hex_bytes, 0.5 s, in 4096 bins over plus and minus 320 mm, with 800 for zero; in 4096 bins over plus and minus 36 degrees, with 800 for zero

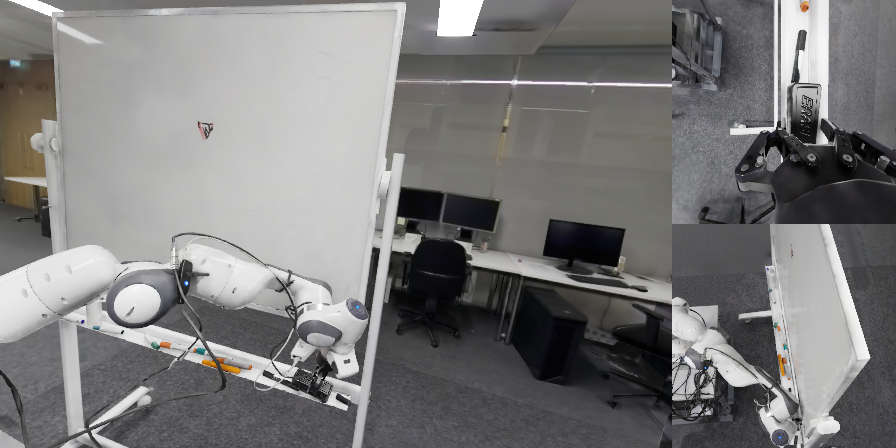R 7 672 813, -25 92 30, 27 -23 94, 64. Camera 702, 2 20 98, 99 -11 0

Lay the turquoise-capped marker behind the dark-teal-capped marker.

9477E17707E17CD7D6452
